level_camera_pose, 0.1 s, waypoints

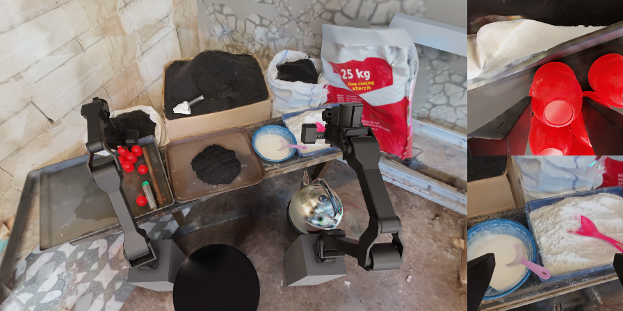R 301 667 527, -4 64 76, 100 1 4, 86. L -487 890 599, -1 100 2, 100 1 5, 34. Camera 948, 0 85 53, 100 0 0
R575667382496564576600501504086 L378722400499600502600501505034

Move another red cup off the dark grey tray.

R575667382496564577600501504086 L378725400499600502600501505031
